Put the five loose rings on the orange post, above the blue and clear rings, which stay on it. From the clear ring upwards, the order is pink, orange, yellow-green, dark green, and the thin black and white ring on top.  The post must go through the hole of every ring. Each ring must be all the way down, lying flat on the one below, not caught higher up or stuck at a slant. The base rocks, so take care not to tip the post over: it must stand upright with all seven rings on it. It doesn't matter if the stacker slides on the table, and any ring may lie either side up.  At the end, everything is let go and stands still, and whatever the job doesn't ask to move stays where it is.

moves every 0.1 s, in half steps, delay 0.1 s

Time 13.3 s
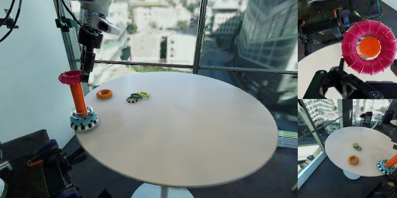C529 R440551382468593484459502591084e390434312

R497490517
R497490517
R499490516
R502490513
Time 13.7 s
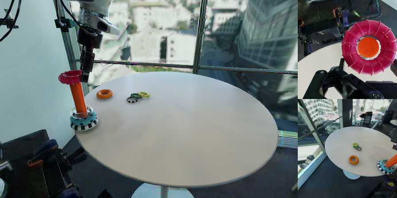C529 R439551383469594484460502592084e390434312

R503492508
R504494504
R504496501
R501498499
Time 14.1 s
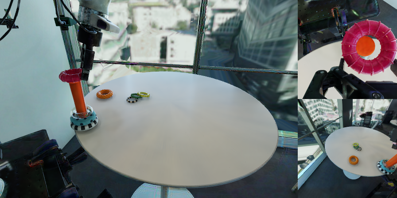C529 R439550385469594485460502592084e390434312

hold
hold
hold
hold
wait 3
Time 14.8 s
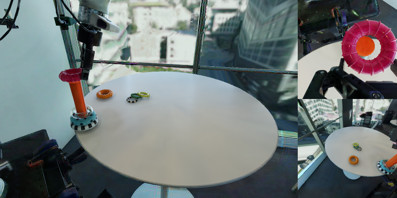C529 R439550385469594484460502592084e390434312

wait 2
R501508499
R501514496
R501516496
R501520496
R500524497
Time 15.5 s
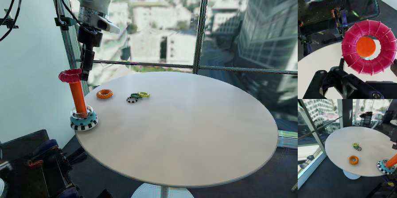C529 R439550384468593484460503592084e390434312

R501524499
R501526499
R503530500
R503530500
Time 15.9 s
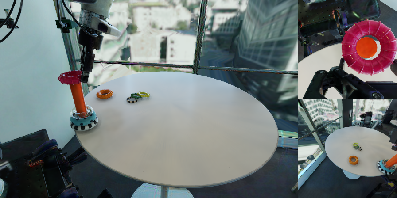C529 R439552384467593483460503592084e392434313

R501532499
R501532499
R500530497
R500532497504500496490
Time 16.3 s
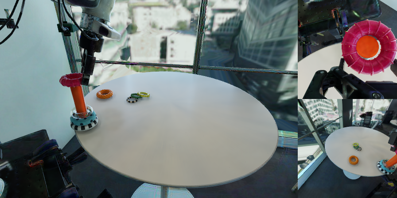C529 R439555384467593483461503592084e393434314

R500532497504498496490
R499530499504498496490
R500532500504498496490
R500532500504498496490
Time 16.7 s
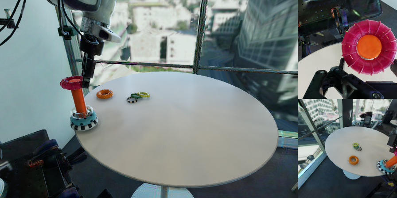C529 R439557383467593483461503592084e393435315

R500530500504498496490
R499532499504498496490
R497532500504498496490
R497530500504498496490
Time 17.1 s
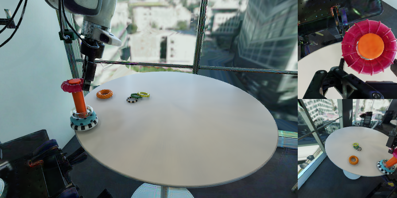C529 R439560383467593483461503592084e394435316

R497532500504498496490
R499532501504498496490
R499530501504496496490
R497532500504496496490
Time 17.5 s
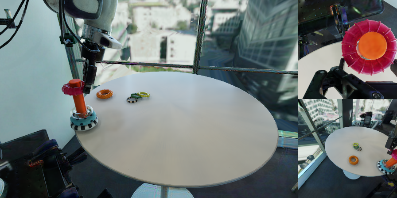C529 R439562383467593483462503592084e395435317

R496532501504496496490
R496530501504496496490
R496532501504496496490
R496532501504496496490
